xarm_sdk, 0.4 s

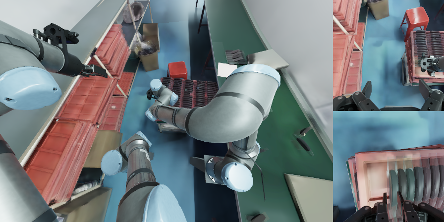R 492 122 237, 15 -2 -99, 98 -9 15, 22. L 376 372 679, 47 1 -88, 0 -100 -2, 88. Camera 76 4 1009, 39 8 -92, 9 -99 -5
right.set_servo_cartesian([492.0, 122.2, 236.8, 171.4, 0.2, 84.6])
right.set_gripper_position(217)
left.set_servo_cartesian([375.9, 372.2, 679.4, -179.0, -28.3, -0.5])
left.set_gripper_position(850)

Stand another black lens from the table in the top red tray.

right.set_servo_cartesian([479.2, 23.2, 334.5, 171.9, -0.2, 81.3])
right.set_gripper_position(347)
